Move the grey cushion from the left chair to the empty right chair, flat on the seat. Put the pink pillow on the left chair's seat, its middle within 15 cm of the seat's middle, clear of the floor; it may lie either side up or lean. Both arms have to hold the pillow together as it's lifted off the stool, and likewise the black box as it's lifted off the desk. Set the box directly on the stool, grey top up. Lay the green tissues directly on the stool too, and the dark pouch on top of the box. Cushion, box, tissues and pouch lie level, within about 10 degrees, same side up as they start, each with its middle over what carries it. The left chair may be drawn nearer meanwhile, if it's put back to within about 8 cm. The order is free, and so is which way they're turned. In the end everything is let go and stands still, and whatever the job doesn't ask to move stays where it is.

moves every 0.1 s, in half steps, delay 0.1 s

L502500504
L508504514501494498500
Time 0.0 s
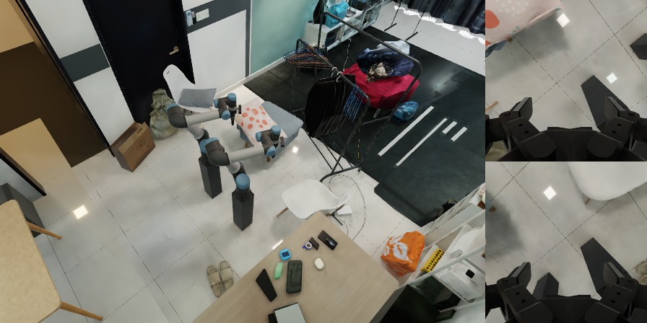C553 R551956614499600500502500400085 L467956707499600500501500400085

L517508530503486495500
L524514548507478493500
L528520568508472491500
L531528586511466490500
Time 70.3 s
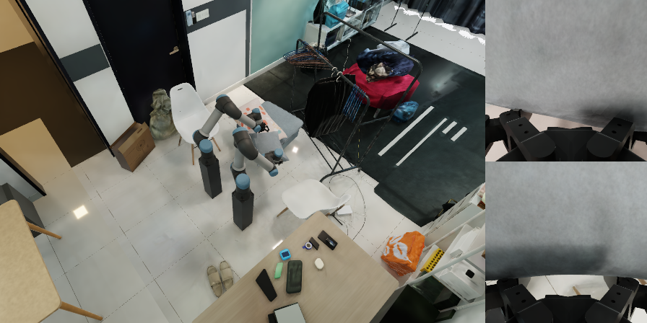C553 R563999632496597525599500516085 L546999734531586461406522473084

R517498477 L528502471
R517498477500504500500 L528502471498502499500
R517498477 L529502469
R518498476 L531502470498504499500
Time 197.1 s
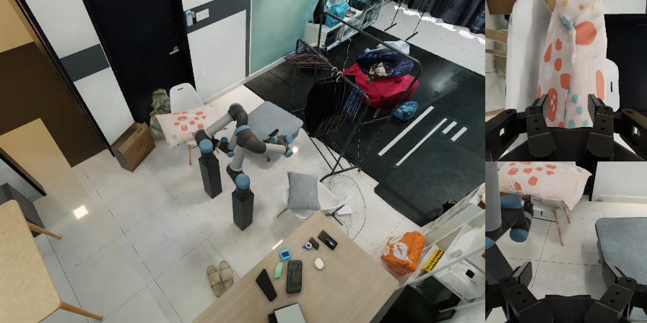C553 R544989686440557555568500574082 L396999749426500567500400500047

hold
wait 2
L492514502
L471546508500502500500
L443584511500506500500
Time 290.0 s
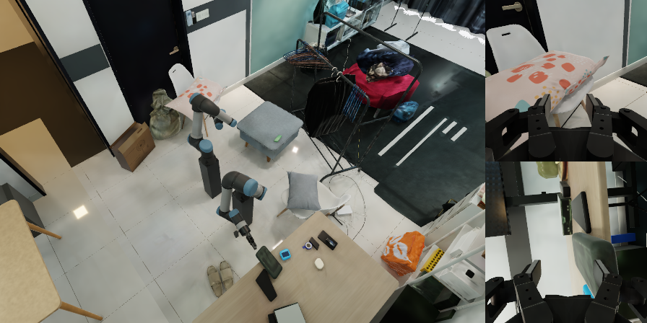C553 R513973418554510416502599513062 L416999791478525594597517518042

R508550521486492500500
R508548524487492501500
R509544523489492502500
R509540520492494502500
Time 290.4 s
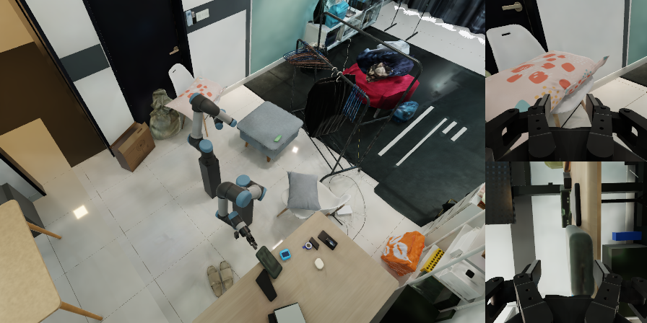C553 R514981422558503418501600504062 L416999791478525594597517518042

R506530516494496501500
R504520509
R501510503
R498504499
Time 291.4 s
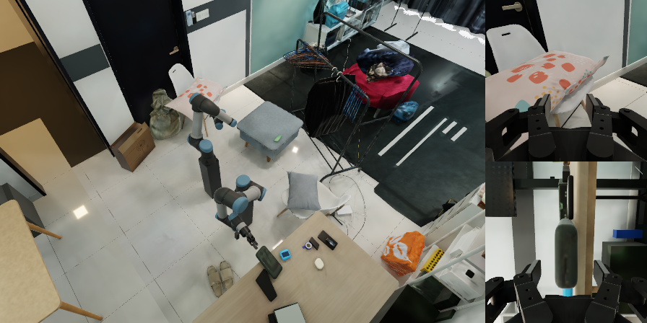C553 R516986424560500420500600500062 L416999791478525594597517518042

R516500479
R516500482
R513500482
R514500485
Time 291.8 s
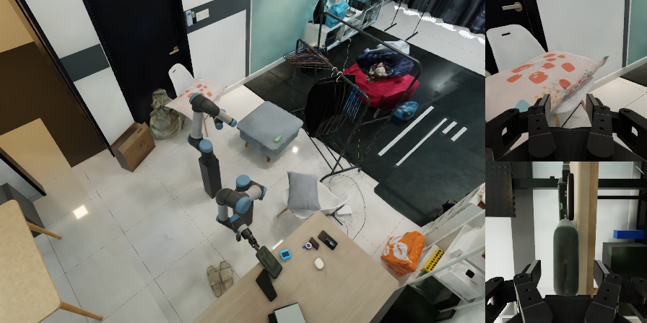C553 R519986420560500420500600500062 L416999791478525594597517518042

R511500486
R513502487
R512502489
R511502490
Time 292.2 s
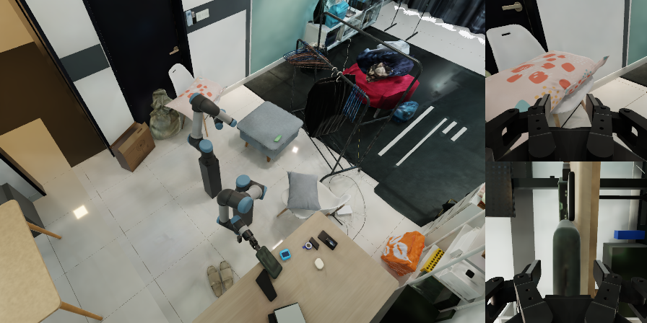C553 R520986418560500420500600500062 L416999791478525594597517518042

R508500491
R508500491
R507502493
R509502494
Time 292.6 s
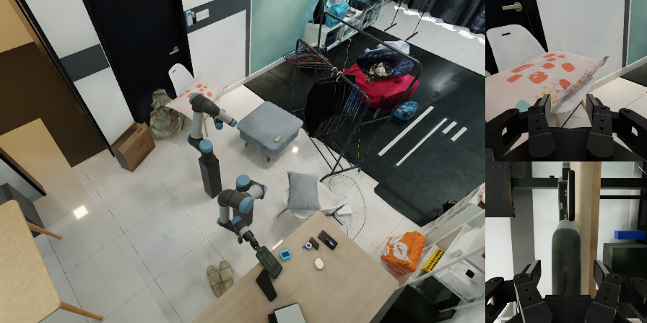C553 R522986416560500420500600500062 L416999791478525594597517518042

R509502494
R509500494
R506500494
R506500494
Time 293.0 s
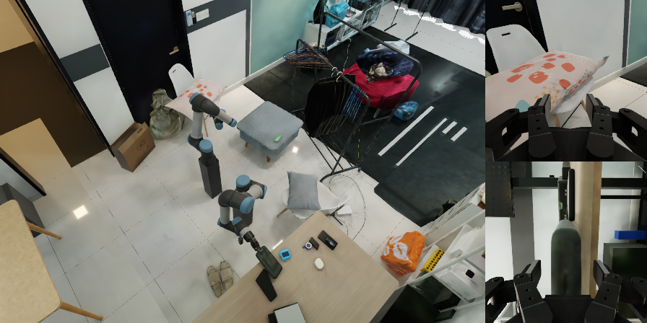C553 R523986415560500420500600500062 L416999791478525594597517518042

R506500494
R506500494
R505500496
R507502497
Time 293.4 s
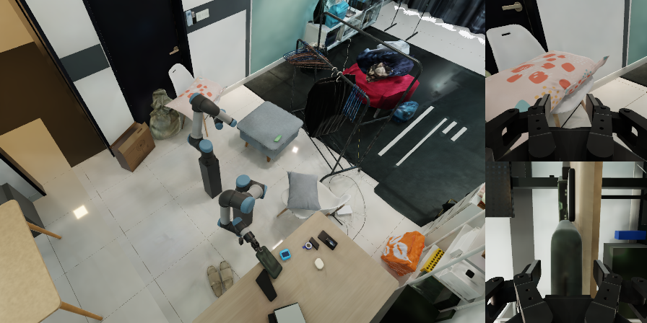C553 R523986414560500420500600500062 L416999791478525594597517518042

R507502497
R508502495
R506500494
R506500494
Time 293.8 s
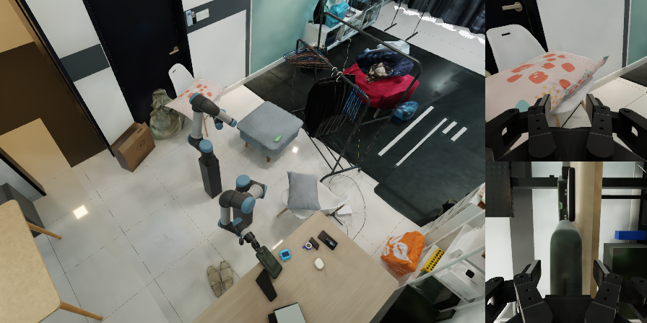C553 R524986413560500420500600500062 L416999791478525594597517518042

R505500496
R504500498
hold
hold
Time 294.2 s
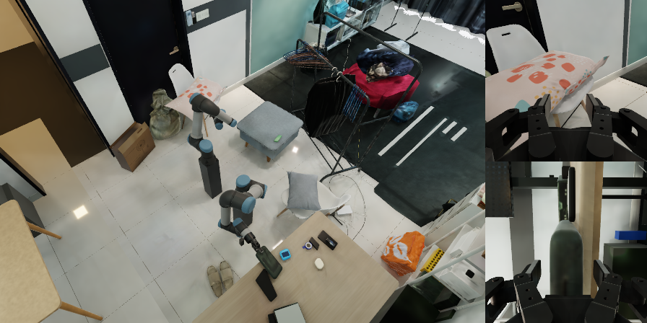C553 R524986413560500420500600500062 L416999791478525594597517518042

hold
R503500499498500499460
R503500499498500499460
R502502501500500500460
R500502500500500500460
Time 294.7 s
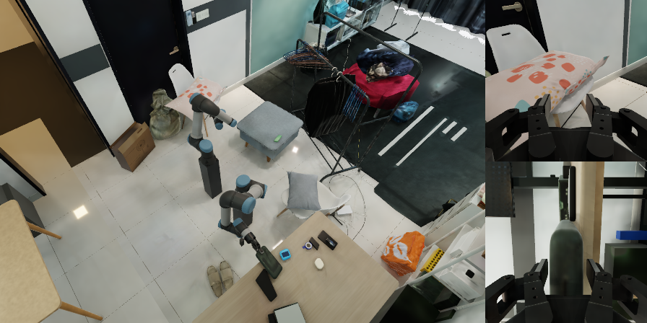C553 R525986413560500420500600500039 L416999791478525594597517518042

R500500500500500500468
R500498500498500499473
R499500502500500500474
R500498500499500502475
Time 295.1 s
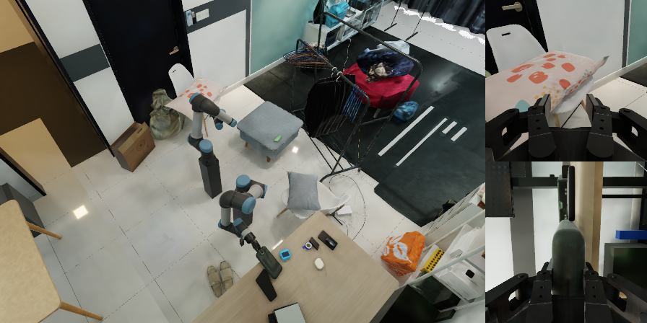C553 R525986413560500420500600500025 L416999791478525594597517518042

hold
hold
hold
hold
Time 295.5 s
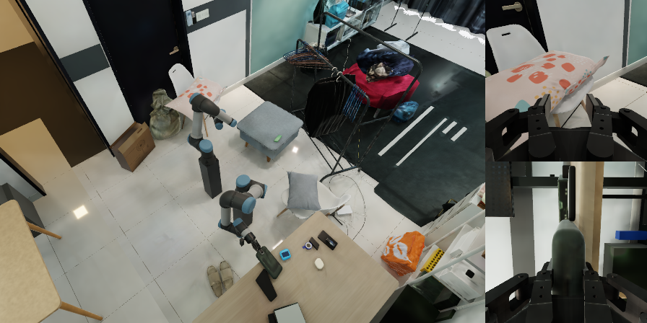C553 R525986413560500420500600500025 L416999791478525594597517518042

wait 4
R499480502
R496432502
R497374508
R500342519
R505350529
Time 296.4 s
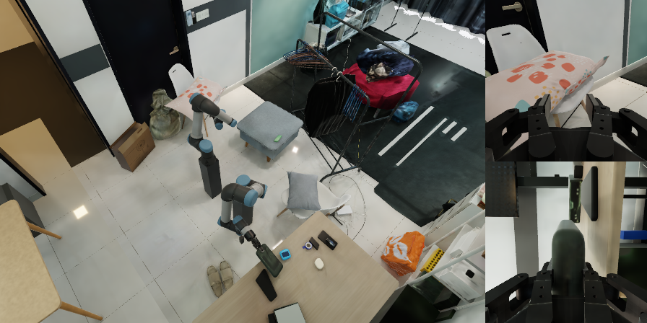C553 R525968414560500420500600500025 L416999791478525594597517518042

R504394527
R503450514
R501488503
hold
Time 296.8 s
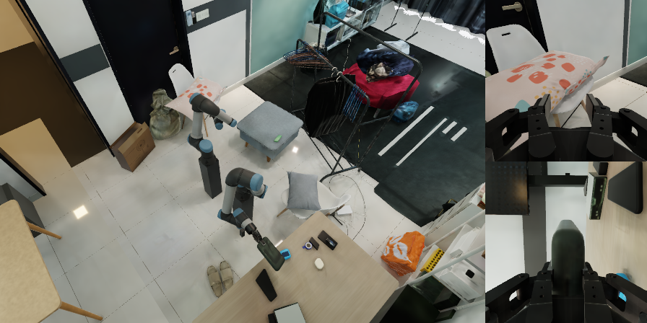C553 R525955417560500420500600500024 L416999791478525594597517518042

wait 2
R511498505500498500490
R545494522500492500490
R595484548498484499490
R644476582498474499490
R680468616497468501490
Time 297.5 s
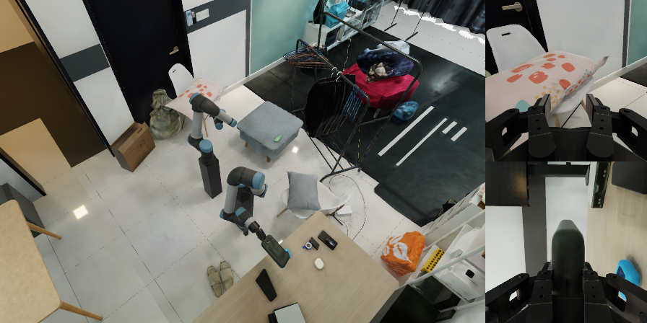C553 R536953423565499424500600499024 L416999791478525594597517518042

R701464654496460500490
R709462689496456500490
R702462723494452498490
R686464753494450498490
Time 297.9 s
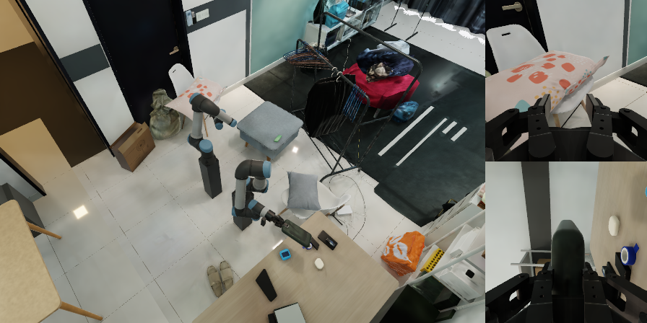C553 R571947451582498442501600497024 L416999791478525594597517518042

R610476669496468500490
R593480682497466498490
R581480708497464498490
R592476788495450497490
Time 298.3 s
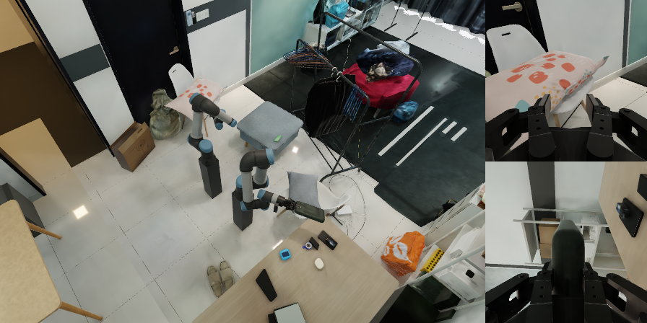C553 R594943487593496463502600494024 L416999791478525594597517518042

R554478773495454497490
R526482751498456496490
R503488720498462496490
R490492681499468497490
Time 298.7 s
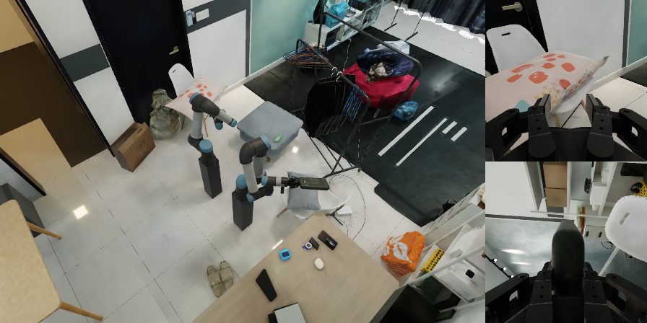C553 R604939540600493495507600493024 L416999791478525594597517518042

R484496634499476497490
R486496581499484497490
R494498536498494499490
R498498511
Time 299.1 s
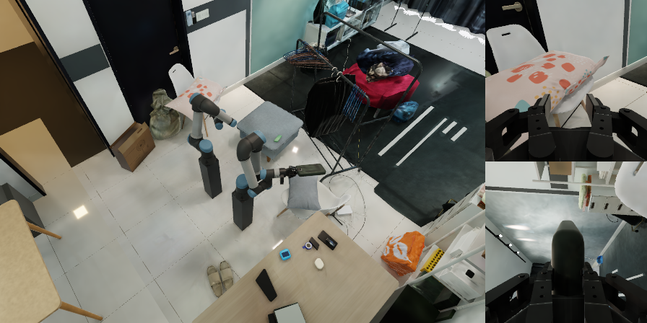C553 R602938558599491506509599493024 L416999791478525594597517518042

hold
hold
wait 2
R503500502
R511500502502496501490
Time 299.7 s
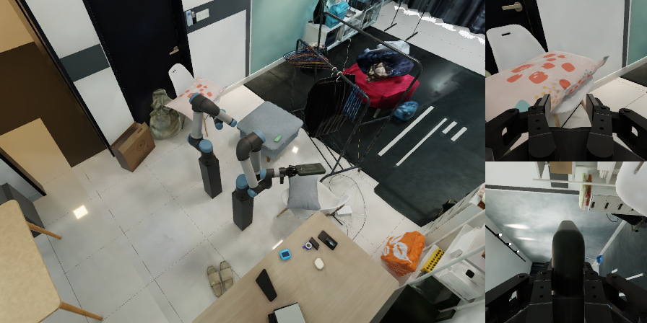C553 R602938558599492506509599493025 L416999791478525594597517518042

R523498505503494499490
R539498510503490499490
R554498520501488498490
R568500527502484501490
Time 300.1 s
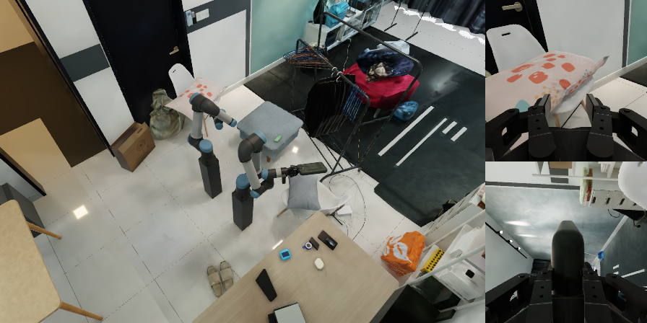C553 R606938560599491510509599495024 L416999791478525594597517518042

R581504540502482501490
R595512556502480501490
R607522577503478499490
R616532604504476500490
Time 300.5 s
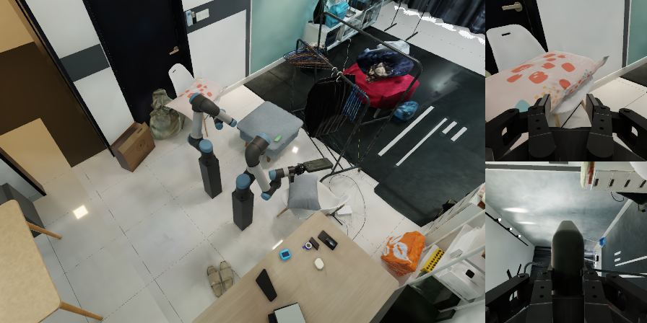C553 R623939570597491523510599497024 L416999791478525594597517518042

R620544633503474502490
R618556665503474502490
R609572697502472504490
R594586733502472504490
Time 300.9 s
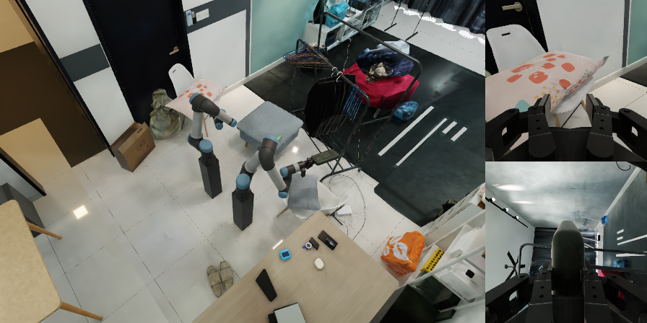C553 R644948597592492538509600501025 L416999791478525594597517518042

R571602765502470504490
R539618793501470503490
R516582695501480503490
R491590705501480503490
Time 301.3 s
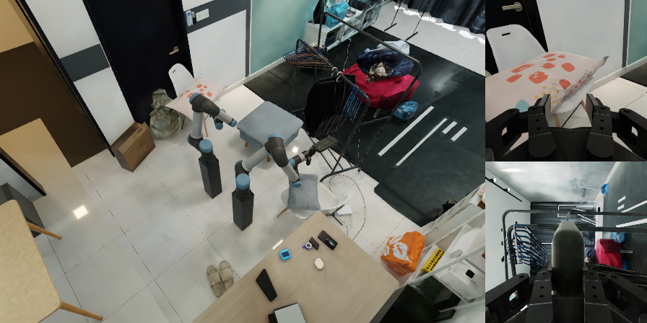C553 R653964640585493552507600503025 L416999791478525594597517518042

R463606737501476503490
R462594713499478502490
R433602711499480502490
R396620735499478502490
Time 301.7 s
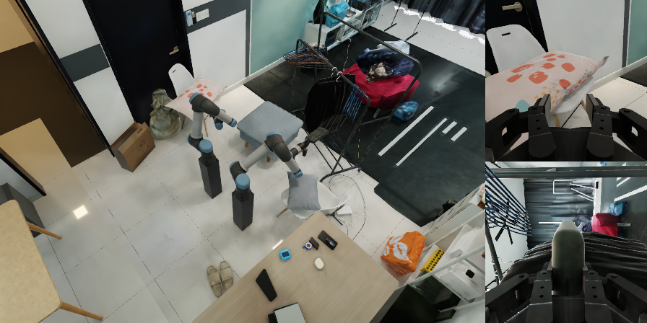C553 R648980676577494563505600504025 L416999791478525594597517518042

R405606710501480503490
R379610698498480503490
R343626703498480503490
R355612683499480502490
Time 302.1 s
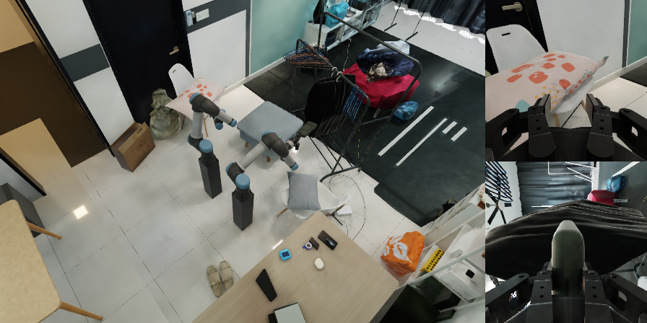C553 R629999714569495572503600504025 L416999791478525594597517518042

R338612658499482502490
R306622656499480502490
R325610638497482501490
R319606613497482501490
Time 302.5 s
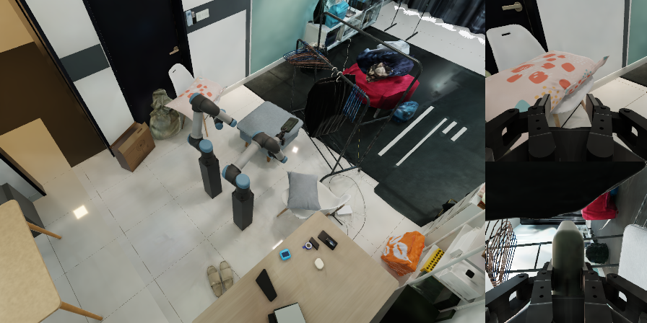C553 R596999746559496581501600503025 L416999791478525594597517518042

R298614602497482501490
R317600590499484502490
R325594567497486501490
R315598553497486501490
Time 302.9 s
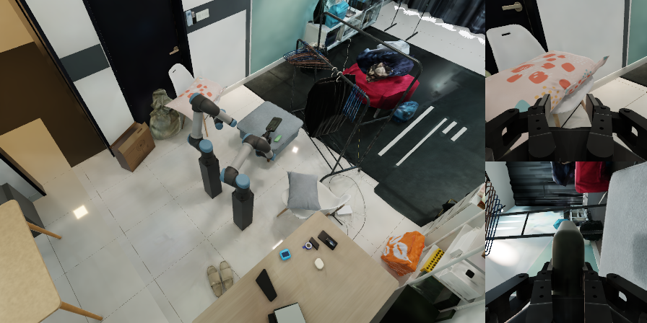C553 R563999764551498586501600502025 L416999791478525594597517518042

R253626561497480501490
R283610535497484501490
R315592520497486501490
R352576506497488501490
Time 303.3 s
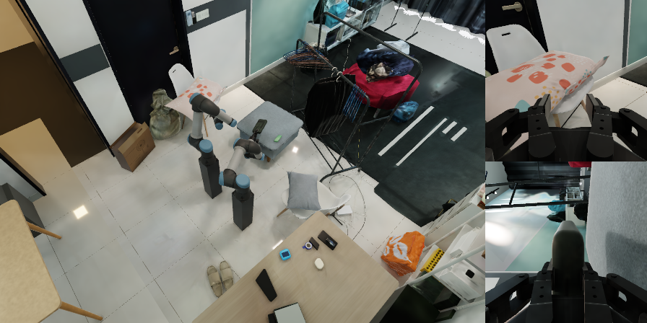C553 R522999772541499591500600501025 L416999791478525594597517518042

R391556500497490501490
R436536497
R472518499
R494508498
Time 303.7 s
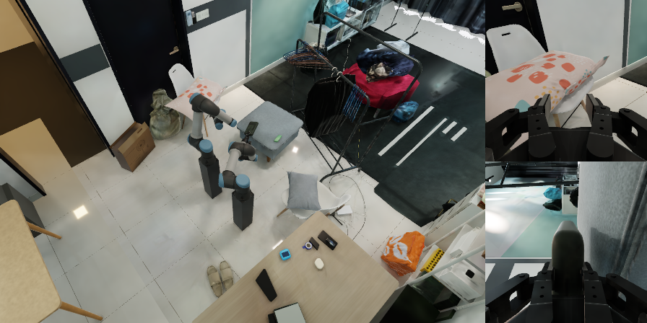C553 R508999772537500593500600500024 L416999791478525594597517518042

R500506500
R501504498
R500504500
R501504498
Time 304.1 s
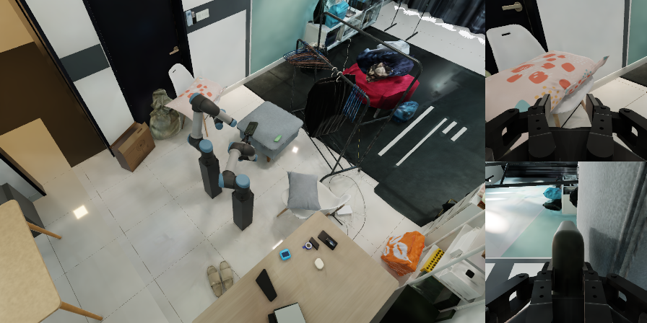C553 R508999772537500593500600500025 L416999791478525594597517518042

hold
hold
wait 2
R502510501
R503518502
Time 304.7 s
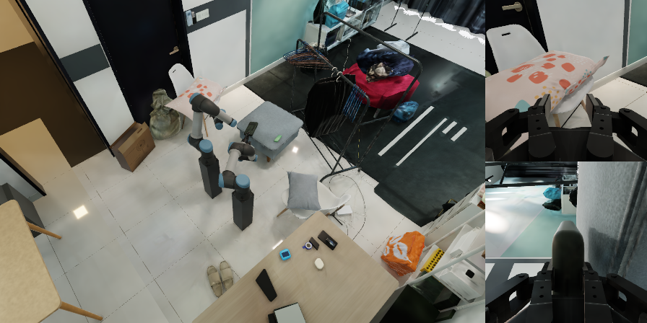C553 R508999772537500593500600500025 L416999791478525594597517518042

R505522503
R505520503
R505520503
R505518503
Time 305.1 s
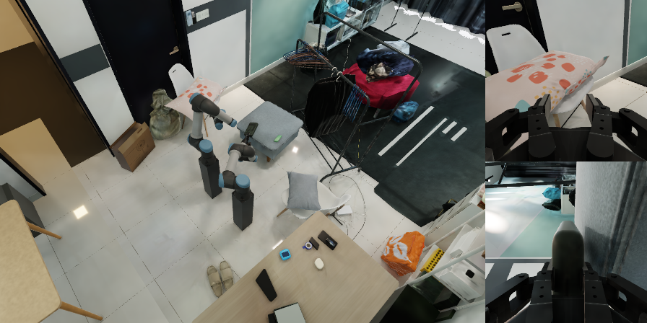C553 R508999773537500593500600500025 L416999791478525594597517518042

R506518502
R506514502
R506514502
R503510502
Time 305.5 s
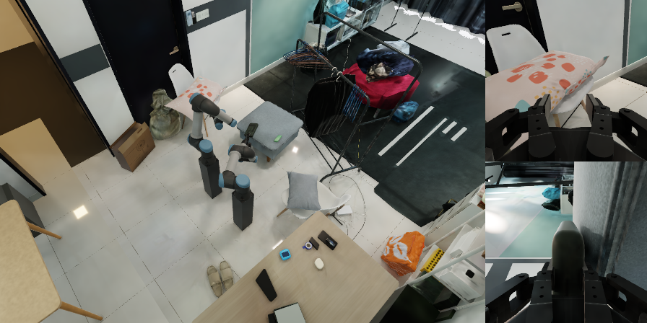C553 R508999773537500593500600500025 L416999791478525594597517518042

R503510502
R502510501
R503512499
R503510499
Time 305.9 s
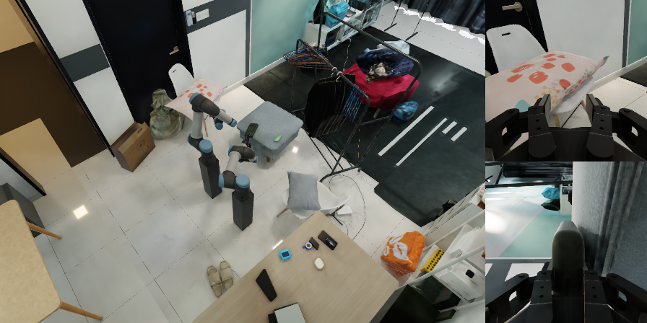C553 R509999774537500593500600500025 L416999791478525594597517518042

R503510499
R502508501
R502508501
R502508501
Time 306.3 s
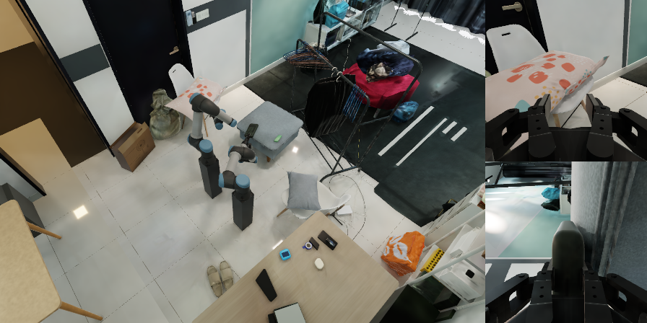C553 R509999774537500593500600500025 L416999791478525594597517518042

R503506499
R503508499
R503506499
R502508501
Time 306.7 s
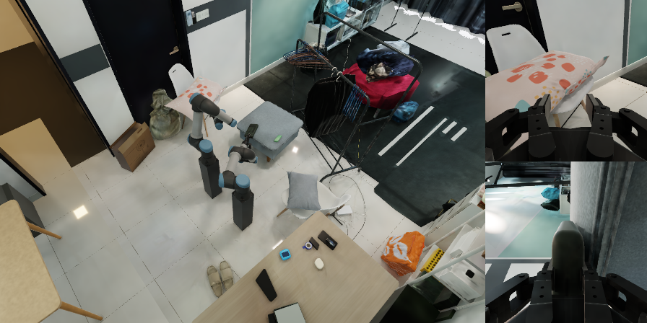C553 R509999774537500593500600500024 L416999791478525594597517518042

R502506501
R502508501
R501508498
R501508498
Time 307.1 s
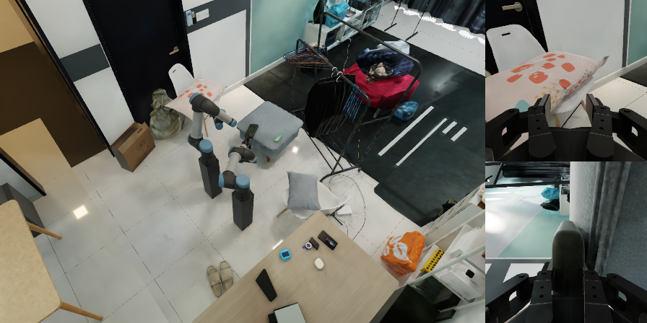C553 R509999774537500593500600500025 L416999791478525594597517518042

R501506498
R502502501
hold
hold
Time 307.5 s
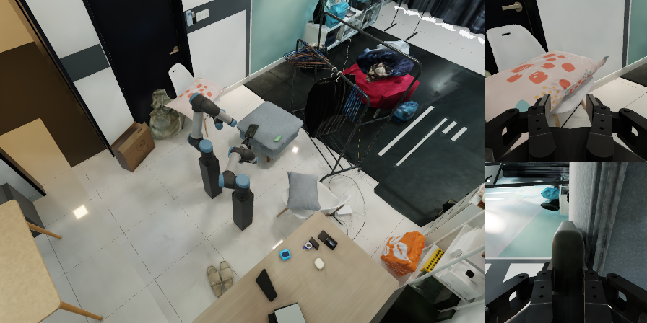C553 R509999774537500593500600500025 L416999791478525594597517518042

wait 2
R500502500500500500535
R500502500500500500535
R500502500500500500535
R500500500500500500528
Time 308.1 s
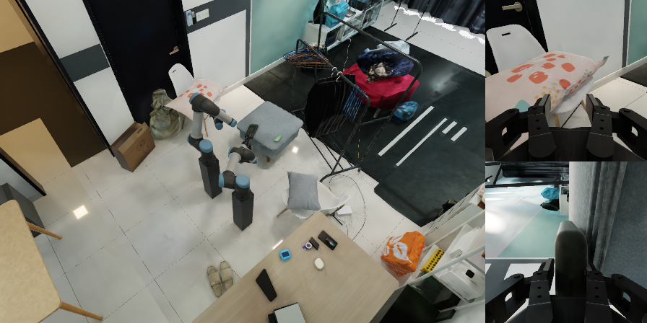C553 R509999774537500593500600500044 L416999791478525594597517518042

R500500500500500500516
R500500500500500500505
hold
hold
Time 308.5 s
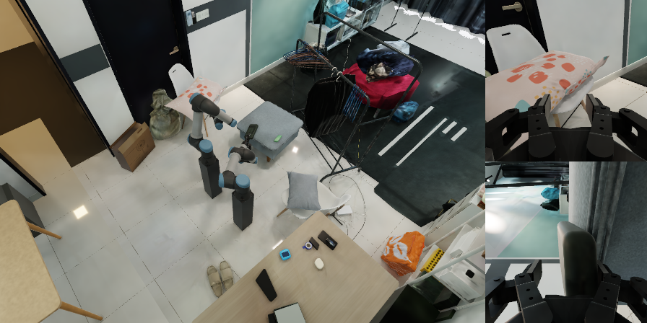C553 R509999774537500593500600500060 L416999791478525594597517518042

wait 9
R496502491
R486504465
R474502436
R464494415
R463488417
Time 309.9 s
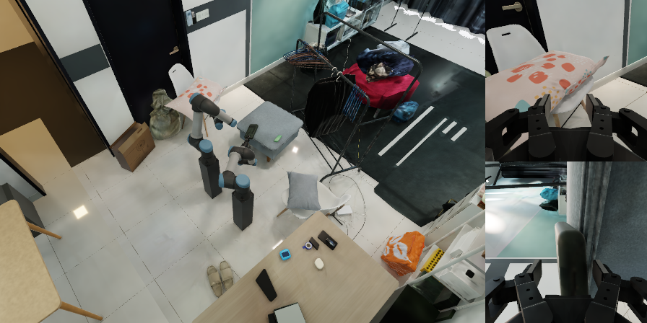C553 R506999764537501593500600499060 L416999791478525594597517518042

R472486440
R484486473
R492488497
R494488506
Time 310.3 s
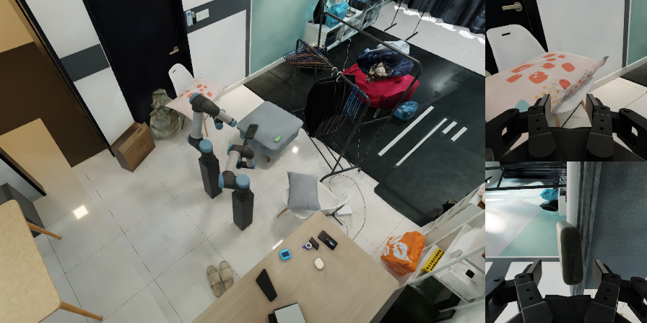C553 R503999756537501593500600499060 L416999791478525594597517518042

R495490504
R495490504
R495490504
R498492503
R499496502
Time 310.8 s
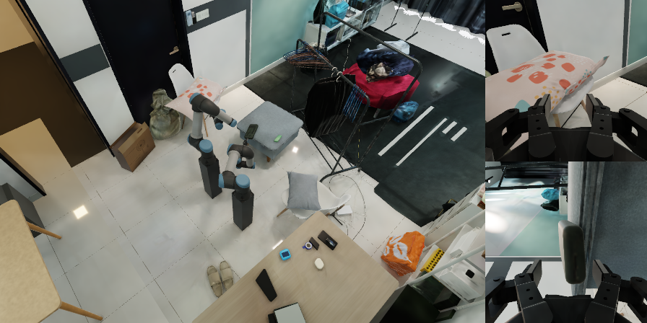C553 R502999756537500593500600499060 L416999791478525594597517518042

hold
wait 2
R524482499504504498500
R588432487509512494500
R678362462514524485500
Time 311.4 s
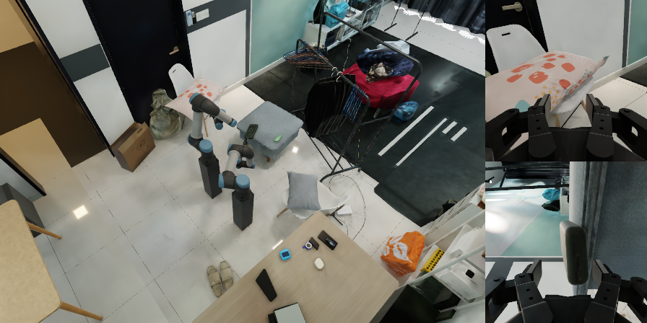C553 R505999756538499592501600501060 L416999791478525594597517518042

R755296423518534478500
R683352439513526482500
R695334406516530479500
R708310362516536475500
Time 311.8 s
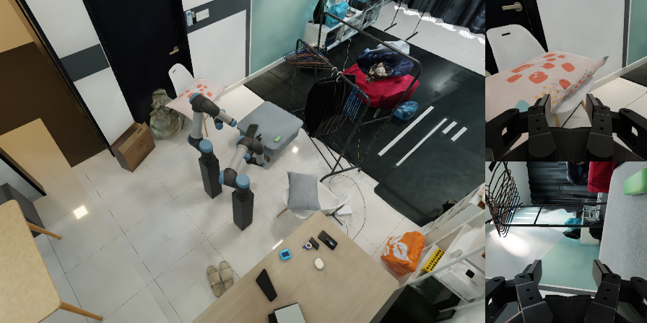C553 R540999745552486584512599509060 L416999791478525594597517518042

R687330373514532478500
R655340359512532477500
R632346347511532476500
R616368363508528479500
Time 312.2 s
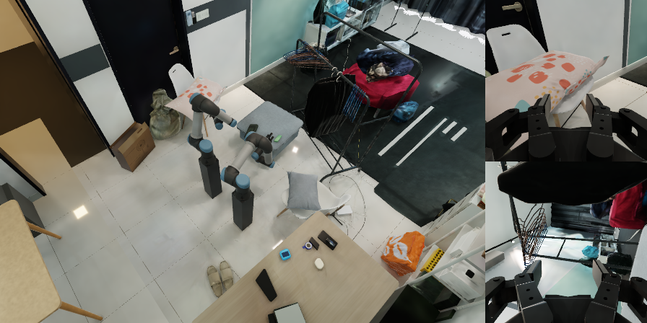C553 R571999722564470570529595514060 L416999791478525594597517518042

R576400392504520483500
R543440428502514489500
R537450438501512491500
R511490483
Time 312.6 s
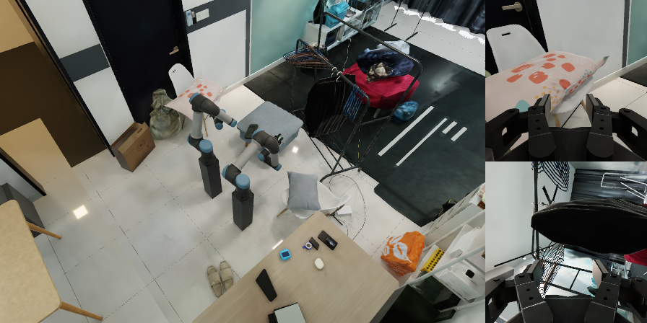C553 R585997701570461560541590512060 L416999791478525594597517518042

R504502498
R504502498
R504502498
hold
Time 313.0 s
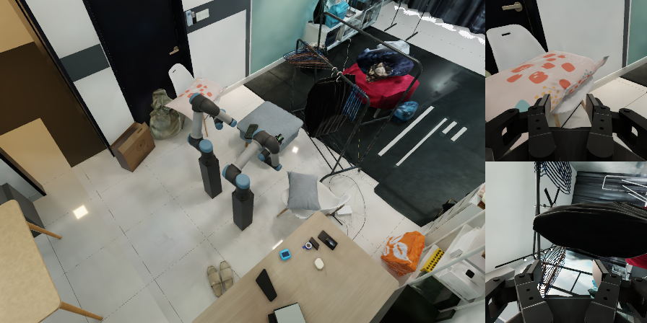C553 R586997701570460560541590512060 L416999791478525594597517518042

hold
hold
R518484483500504500500
R562436435499518494500
R616372365497536486500
